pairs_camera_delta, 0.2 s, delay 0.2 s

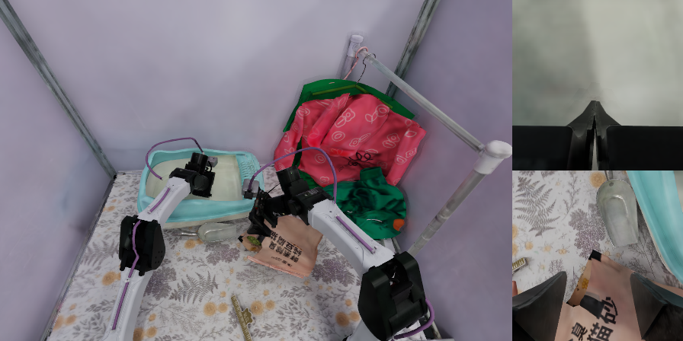R -14 155 766, -84 29 46, 13 -72 68, 64. L -199 96 1035, 15 16 98, 97 17 -17, 0. Camera 873, -1 -67 -74

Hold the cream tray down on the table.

R: position x=-30 y=-34 z=+45 rotation rx=+8.5 ry=-17.4 rz=-3.8 grip=+1 | L: grip=+1
